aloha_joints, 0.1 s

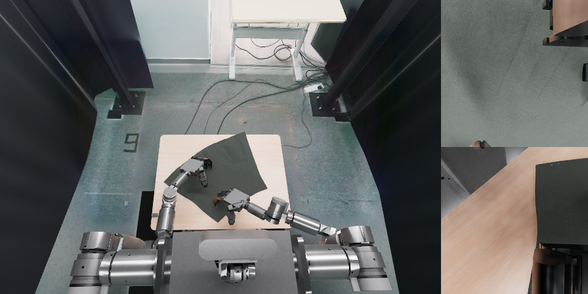R joints -96 83 -156 94 149 26 49, 233 -29 63, -53 14 -84, -84 -26 48, 123, tips -61 -28 152, -102 -168 146, -77 -188 143, -6 -90 64. L joints -85 -106 -97 71 -63 -27 -105, 438 106 61, -51 -33 -79, 84 -1 -54, 117, tips -62 49 146, -92 188 127, -59 195 128, -11 105 33. Camera 32 44 1332, 42 -3 -91, -2 -100 2
[-1.475, -1.842, -1.686, 1.244, -1.097, -0.476, -1.839, 0.91, -0.062, 0.049, 0.146, -0.092, 0.188, 0.127, -0.059, 0.195, 0.128, -0.011, 0.105, 0.033, -1.681, 1.442, -2.724, 1.640, 2.604, 0.449, 0.856, 0.99, -0.061, -0.028, 0.152, -0.102, -0.168, 0.146, -0.077, -0.188, 0.143, -0.006, -0.090, 0.064]

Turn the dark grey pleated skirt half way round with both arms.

[-1.516, -1.845, -1.680, 1.184, -1.119, -0.450, -1.812, 0.96, -0.061, 0.050, 0.146, -0.093, 0.188, 0.127, -0.059, 0.194, 0.128, -0.011, 0.105, 0.032, -1.654, 1.482, -2.740, 1.590, 2.614, 0.447, 0.853, 1.00, -0.060, -0.028, 0.152, -0.102, -0.169, 0.146, -0.076, -0.186, 0.143, -0.006, -0.090, 0.064]
